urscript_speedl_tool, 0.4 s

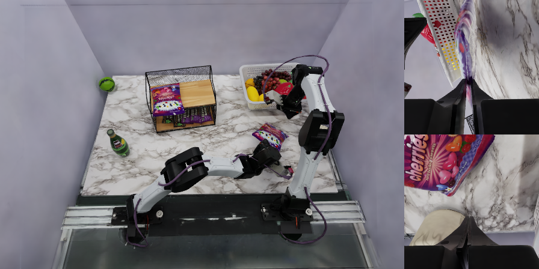R 392 830 584, -18 98 -4, 8 5 100, 0. L 282 859 463, 59 42 69, -30 91 -30, 6. Camera 954, 0 86 51, 100 0 0

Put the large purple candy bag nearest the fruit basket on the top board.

speedl(in_tool([0.000, 0.000, 0.001, 0.01, 0.00, 0.00]), a=5) # right
rq_move(255) # right
speedl(in_tool([0.002, -0.001, 0.001, 0.01, 0.00, -0.02]), a=5) # left
rq_move(255) # left
